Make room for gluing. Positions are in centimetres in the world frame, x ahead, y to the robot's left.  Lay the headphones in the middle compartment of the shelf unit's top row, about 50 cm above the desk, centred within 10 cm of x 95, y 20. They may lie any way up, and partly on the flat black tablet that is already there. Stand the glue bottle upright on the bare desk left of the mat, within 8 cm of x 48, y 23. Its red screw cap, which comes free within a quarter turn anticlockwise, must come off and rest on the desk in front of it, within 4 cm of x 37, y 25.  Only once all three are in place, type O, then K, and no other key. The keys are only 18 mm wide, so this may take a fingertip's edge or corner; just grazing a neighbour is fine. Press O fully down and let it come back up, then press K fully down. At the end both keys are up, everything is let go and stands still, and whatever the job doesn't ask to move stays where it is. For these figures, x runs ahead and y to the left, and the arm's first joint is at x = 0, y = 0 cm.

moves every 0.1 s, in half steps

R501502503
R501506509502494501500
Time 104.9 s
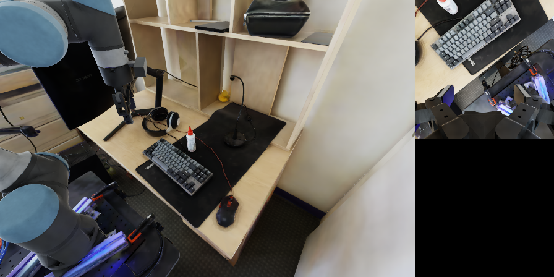C541 R442577368499600500523500403085

R504512518504488501500
R507520530507478505500
R510532544511468506500
R510542556512458508500
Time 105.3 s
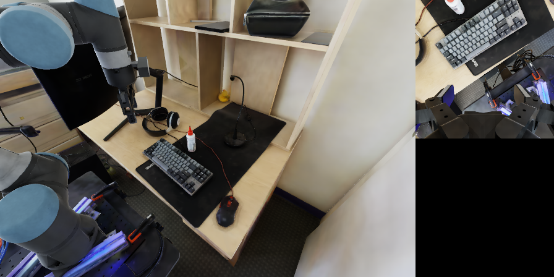C541 R443578371498600503530503405085

R512552570516450508500
R510562580520442509500
R511570591523434508500
R508576598526428509500
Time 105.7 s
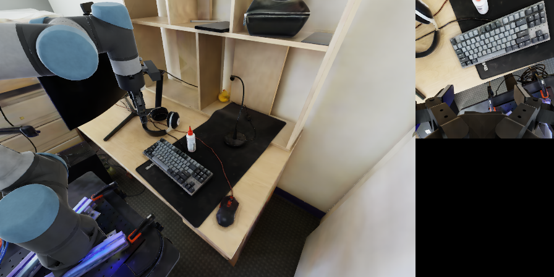C541 R445585380494599510551511415085

R506582604529422508500
R500588608534416506500
R496592613537412504500
R490596615540410501500
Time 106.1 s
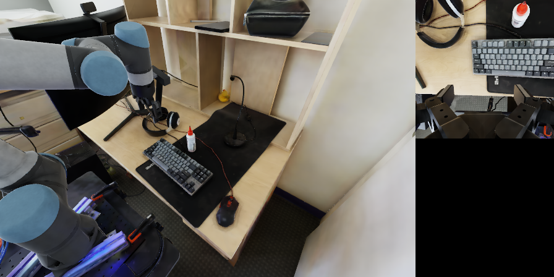C541 R446594394486597520576523439085

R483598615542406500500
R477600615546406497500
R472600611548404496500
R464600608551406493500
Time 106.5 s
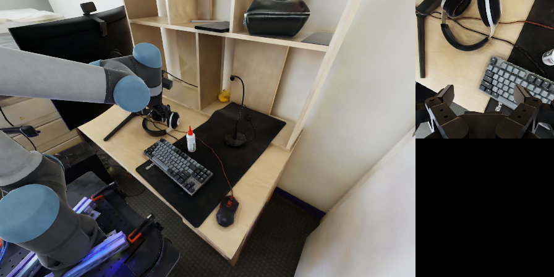C541 R444605408478593531593530478085

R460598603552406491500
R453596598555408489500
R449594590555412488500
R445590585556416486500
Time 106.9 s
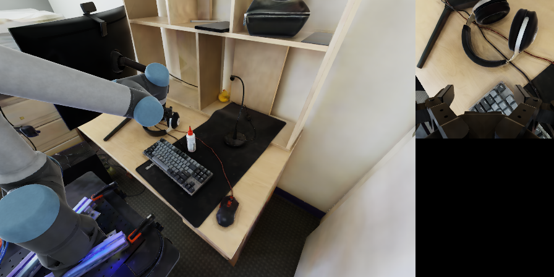C541 R439616420468586540594525521085

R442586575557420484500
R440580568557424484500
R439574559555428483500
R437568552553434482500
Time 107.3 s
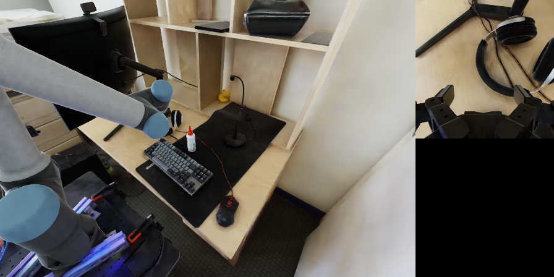C541 R433625429460578548583509555085

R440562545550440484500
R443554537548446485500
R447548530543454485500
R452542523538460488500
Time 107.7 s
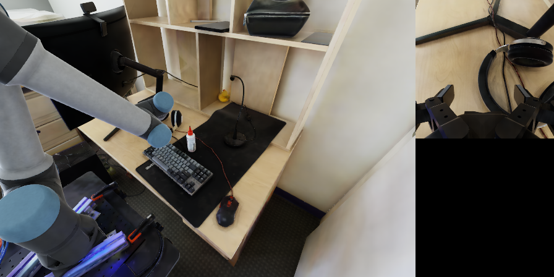C541 R427631434453570553568491572085

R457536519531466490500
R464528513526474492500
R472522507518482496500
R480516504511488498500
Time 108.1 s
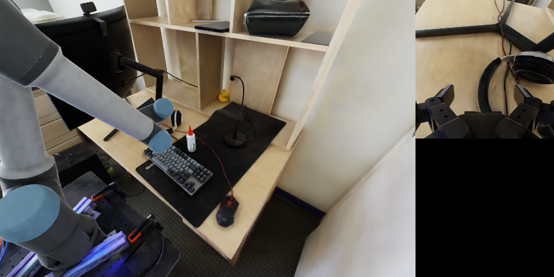C541 R423634437450566556559479578085

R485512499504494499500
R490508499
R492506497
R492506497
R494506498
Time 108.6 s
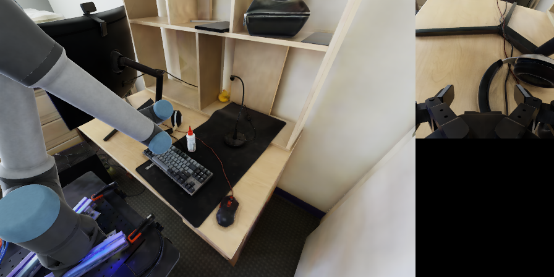C541 R422635437449565556557477579085

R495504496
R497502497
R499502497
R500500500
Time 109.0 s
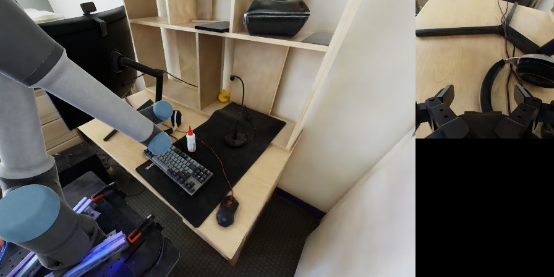C541 R422636436448565555557478579085

hold
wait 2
R513500500501492498500
R526500498503486499500
R537500496502478501500
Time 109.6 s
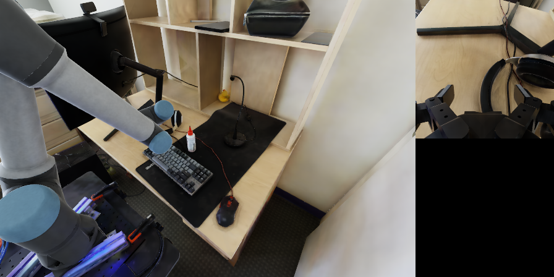C541 R422636436448565555556478580085

R546500495502476501500
R548498496500474500500
R537498496500480500500
R527498497500486500500
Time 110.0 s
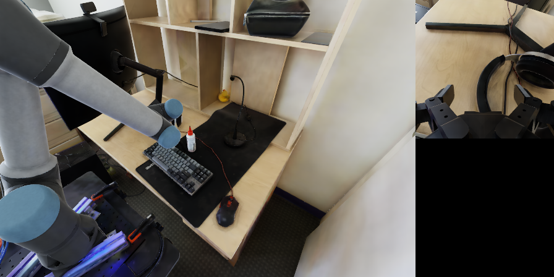C541 R427636436442565549547478586085

R515510501500492500480
R504522506500496500480
R499532510500498500480
R494538511
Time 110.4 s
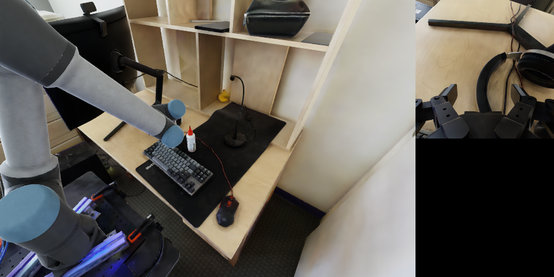C541 R428638436441565547545478587071

R492542512501500498489
R489544513
R490536509
R488538509500500500485
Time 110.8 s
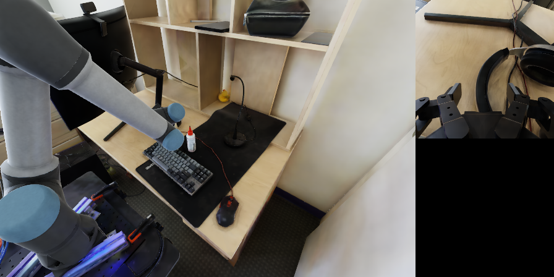C541 R427643437441566547544477587065

R488538509500500500485
R486542510499500502485
R488536509
R488530509499500502488
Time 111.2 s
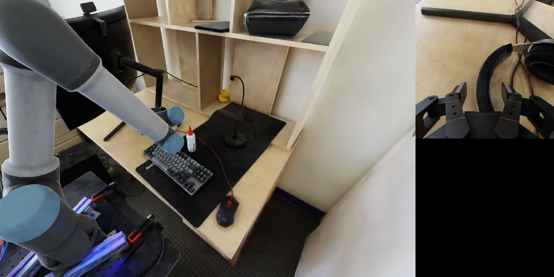C541 R426648438441566547544478587050

R491524507500500500495
R494516506502500501460
R495512502502500501460
R497508501502500501460
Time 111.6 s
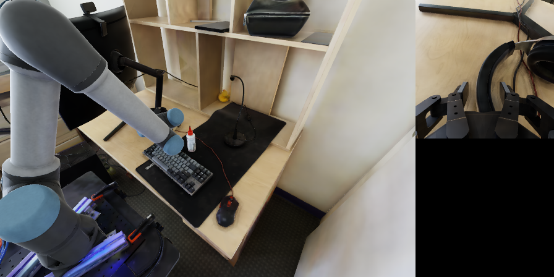C541 R425650439441565547544477587041

R497504501500500500460
R498502499500500500464
R498502499500500500478
R498500499500500500483
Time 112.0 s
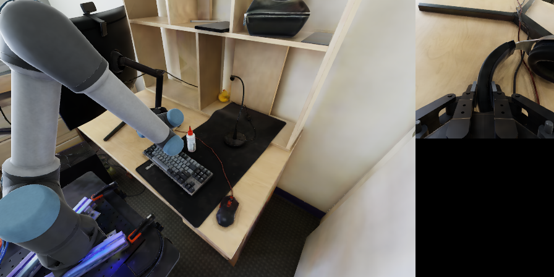C541 R425650439441565547544477587017

R500500500500500500483
R500498500500500500483
R500494500
R500482500
R500470500
R500458500
R501450503
R501446503
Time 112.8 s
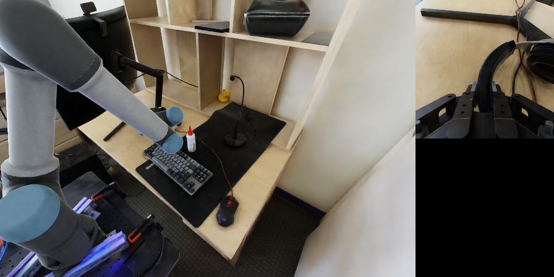C541 R424647439441565547544478587017

R503444503
R503442503
R505442504
R505450504
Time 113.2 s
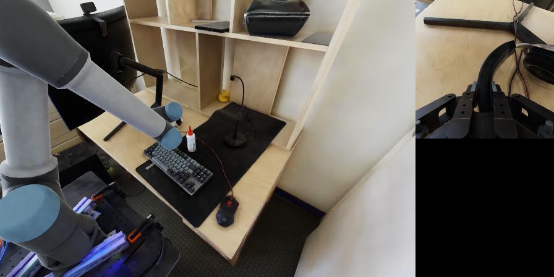C541 R424641439440565547544478587017

R505462504
R505474504
R505482504
R505486504
